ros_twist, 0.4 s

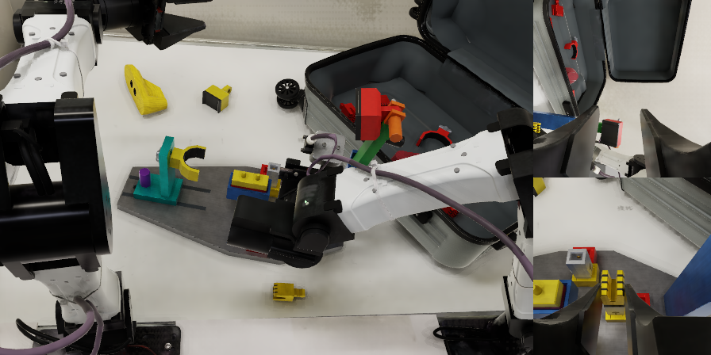R 234 17 109, 95 -20 -23, -21 -98 -1, 20. L 367 192 336, 61 -78 -17, 8 -15 98, 38. Camera -252 190 710, 63 -15 -76, -8 -99 13

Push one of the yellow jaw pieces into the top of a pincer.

right_twist: {linear: {x: -0.015, y: -0.008, z: -0.048}, angular: {x: -0.04, y: 0.18, z: 0.00}}
right_gripper: {position: 0.000}
left_twist: {linear: {x: 0.000, y: 0.000, z: 0.000}, angular: {x: 0.00, y: 0.00, z: 0.00}}
left_gripper: {position: 0.038}
